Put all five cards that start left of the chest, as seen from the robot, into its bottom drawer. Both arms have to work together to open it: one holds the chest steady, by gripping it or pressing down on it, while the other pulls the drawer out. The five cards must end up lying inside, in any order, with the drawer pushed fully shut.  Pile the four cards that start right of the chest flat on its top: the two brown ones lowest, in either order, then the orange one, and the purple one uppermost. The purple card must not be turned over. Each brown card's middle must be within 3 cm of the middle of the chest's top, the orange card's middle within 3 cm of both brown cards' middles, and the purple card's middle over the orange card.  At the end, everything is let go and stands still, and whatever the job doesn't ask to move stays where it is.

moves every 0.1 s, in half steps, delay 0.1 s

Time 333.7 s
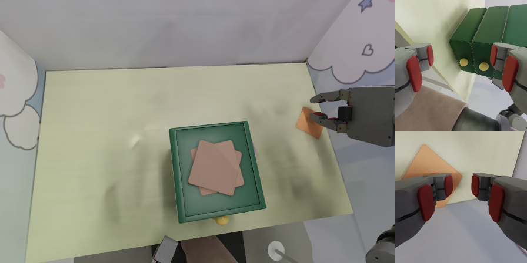C573 R625644317495588547488453587041e616588221 L496633211541544580520410539106e447592188

hold
hold
hold
hold
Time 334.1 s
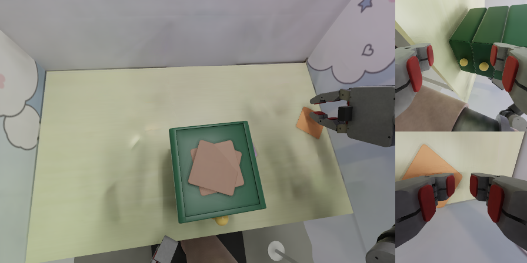C573 R625644317495588547488453587033e616588221 L496633211541544580520410539106e447592188

R500500500500500500508
hold
hold
hold
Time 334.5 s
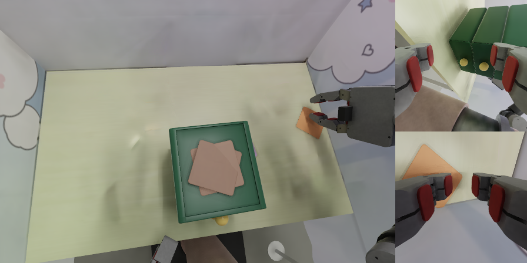C573 R625644317495588547488453587041e616588221 L496633211541544580520410539106e447592188

hold
hold
R500500500500500500508
R500500500500500500506
